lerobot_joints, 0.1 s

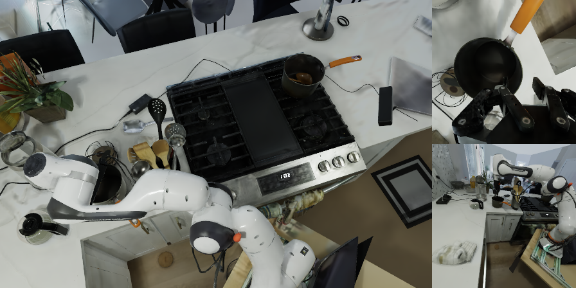R joints -13 41 45 -58 -32 90 4, 719 134 178, 3 -8 -100, -33 94 -9, 44. Camera 138 176 1236, 25 -39 -89, -85 -53 0
{"j1.pos": -13.5, "j2.pos": 41.3, "j3.pos": 45.2, "j4.pos": -58.1, "j5.pos": -32.4, "j6.pos": 90.0, "j7.pos": 3.7, "grip.pos": 52}

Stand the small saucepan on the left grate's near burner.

{"j1.pos": -11.4, "j2.pos": 43.1, "j3.pos": 45.0, "j4.pos": -54.5, "j5.pos": -33.1, "j6.pos": 88.6, "j7.pos": 2.9, "grip.pos": 52}
